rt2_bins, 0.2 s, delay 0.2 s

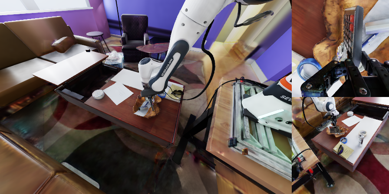R 565 105 123, -10 -12 -99, 72 68 -16, 24. Camera 327 517 686, 37 -54 -76, -80 -60 4

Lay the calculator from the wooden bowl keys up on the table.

0 128 128 128 127 128 128 254
